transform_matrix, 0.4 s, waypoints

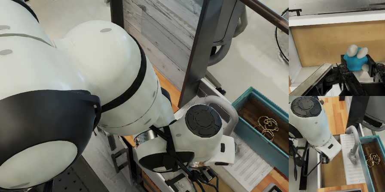R 563 -132 160, 6 -2 -100, 0 100 -2, 37. Camera 306 -251 1033, 30 38 -87, 79 -61 0
matrix: -0.998 0.000 0.057 0.563 -0.001 1.000 -0.021 -0.132 -0.057 -0.021 -0.998 0.160; gripper: 0.037

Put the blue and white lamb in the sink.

matrix: -0.997 -0.023 0.067 0.574 -0.023 1.000 -0.002 -0.134 -0.067 -0.003 -0.998 0.085; gripper: 0.000
